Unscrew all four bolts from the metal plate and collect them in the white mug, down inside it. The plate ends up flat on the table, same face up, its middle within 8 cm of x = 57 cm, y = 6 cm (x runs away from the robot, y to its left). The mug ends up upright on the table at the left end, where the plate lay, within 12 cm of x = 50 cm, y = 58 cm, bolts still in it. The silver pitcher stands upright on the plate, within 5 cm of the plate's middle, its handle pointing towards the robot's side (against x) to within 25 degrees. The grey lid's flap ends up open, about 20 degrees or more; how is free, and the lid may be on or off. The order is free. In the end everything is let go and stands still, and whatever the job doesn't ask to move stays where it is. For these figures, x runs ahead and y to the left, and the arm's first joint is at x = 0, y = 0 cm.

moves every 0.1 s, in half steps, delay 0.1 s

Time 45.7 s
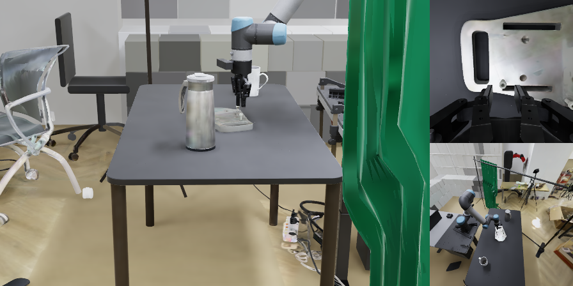C517 R523634797500600500465500594031

R500518500
R500550500
R502562500
R502542500
R502514500
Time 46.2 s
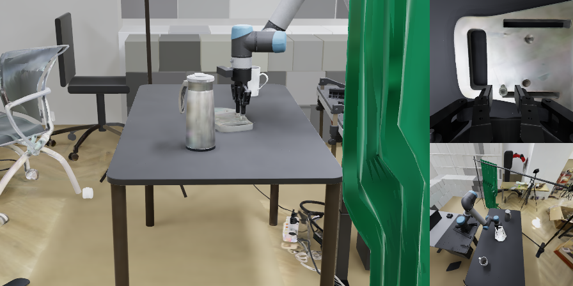C517 R523641797500600500465500594031

hold
hold
hold
R500500500500500500469
R500500500500500500469
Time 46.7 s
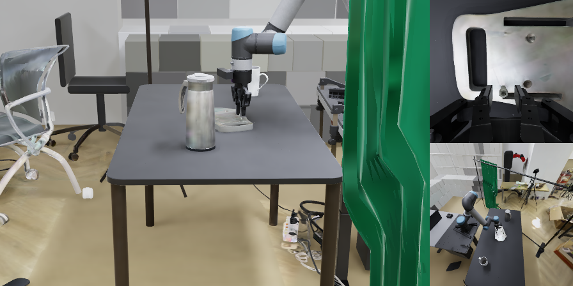C517 R523642797500600500465500594030

R500500500500500500471
R500500500500500500486
R500496500500500500488
R498496500500500502488
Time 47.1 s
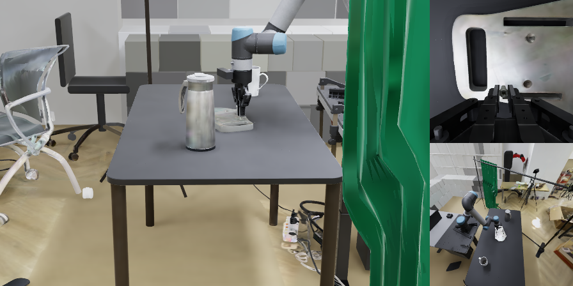C517 R523642797501600500465501594012

R500500500500500500488
R500500500
hold
R502498500
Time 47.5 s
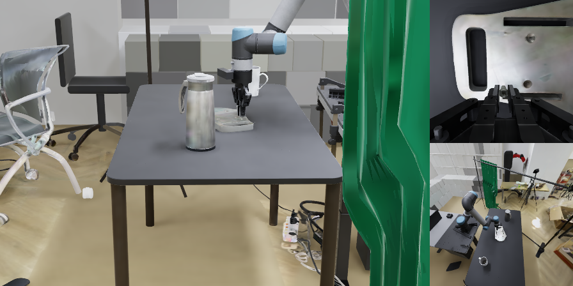C517 R523642797501600500465501594012

hold
hold
R498496502500484500490
R498496502500466500490
R498494502500424500490
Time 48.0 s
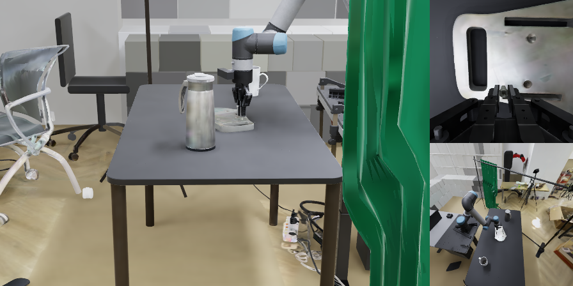C517 R524642797501600499460501592012

R498494502500394500490
R498492502500372502490
R496492501500370502490
R496492501500370502490
